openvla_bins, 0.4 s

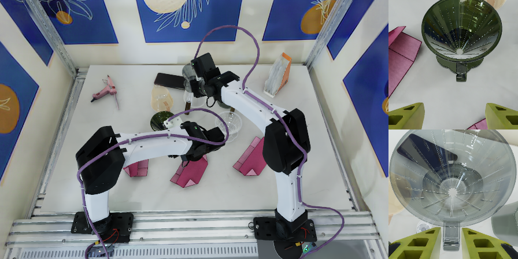R 22 -167 894, -19 -19 96, 96 -26 14, 17. L -69 39 844, -37 -13 92, 85 -45 28, 52. Camera 851, -1 -52 -86

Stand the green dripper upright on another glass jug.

128 128 127 128 127 129 101 123 125 148 129 129 131 140
